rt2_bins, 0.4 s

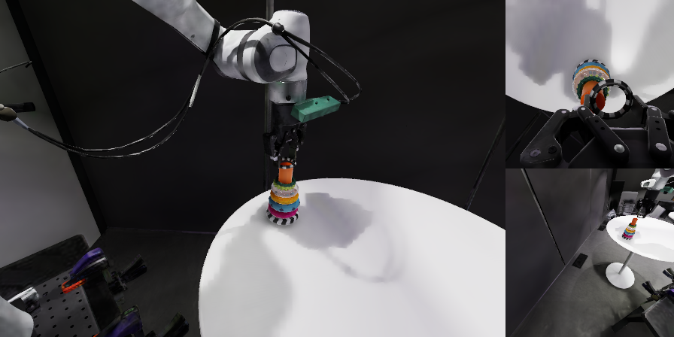R 669 -105 219, 2 -1 -100, -100 5 -2, 60. Camera 186 -487 528, 60 64 -48, 72 -69 -1

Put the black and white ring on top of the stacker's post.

0 138 132 124 128 127 128 198
